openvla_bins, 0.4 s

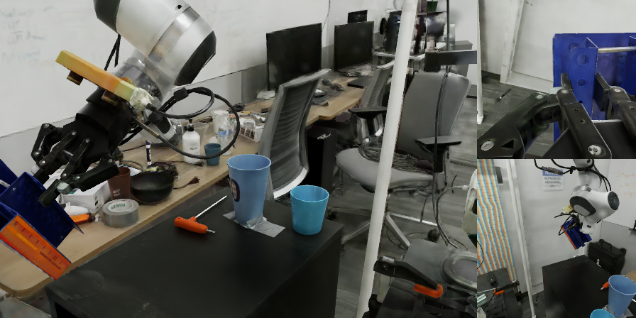R -266 44 598, -51 74 -45, -86 -43 28, 27. Camera 475, 0 -93 -36

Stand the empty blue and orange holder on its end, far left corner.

131 130 148 104 207 140 1
